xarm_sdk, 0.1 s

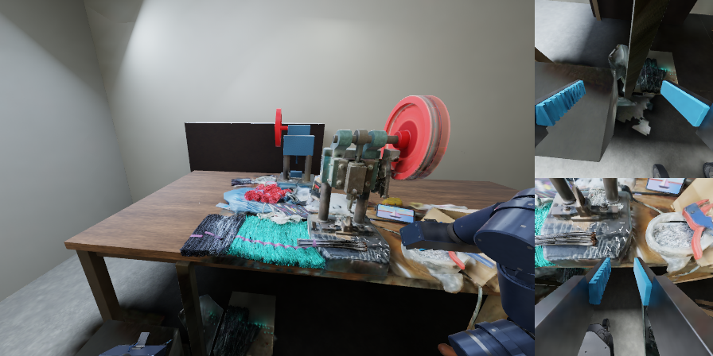R 567 -423 119, 66 -10 -74, -15 -99 0, 27. L 568 398 -310, 72 -2 -69, -1 -100 3, 92. Base. Camera 133 -1 463, 95 0 -31, 1 -100 1
right.set_servo_cartesian([567.3, -422.7, 118.6, 179.8, -42.3, -8.4])
right.set_gripper_position(253)
left.set_servo_cartesian([567.8, 397.7, -310.3, 177.9, -46.0, 1.0])
left.set_gripper_position(845)
base.move(0.0, 0.0, 0.0)

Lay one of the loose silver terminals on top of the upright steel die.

right.set_gripper_position(245)
left.set_servo_cartesian([567.8, 397.7, -310.6, 177.9, -46.0, 1.0])
base.move(5.3, -1.1, 1.1)
